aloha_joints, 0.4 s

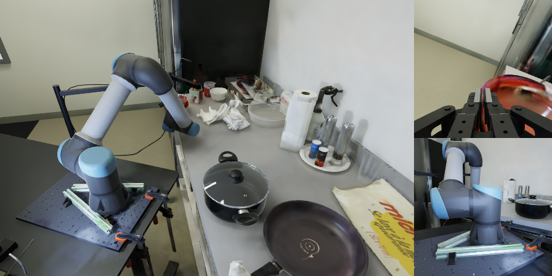R joints -171 -40 100 -211 -37 -43, 636 436 104, 39 87 -30, 90 -30 31, 3. Camera -227 -762 746, 61 58 -54, 69 -72 0
[-2.984, -0.690, 1.753, -3.678, -0.643, -0.759, 0.04]

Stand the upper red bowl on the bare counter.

[-2.991, -0.728, 1.748, -3.705, -0.620, -0.711, 0.00]
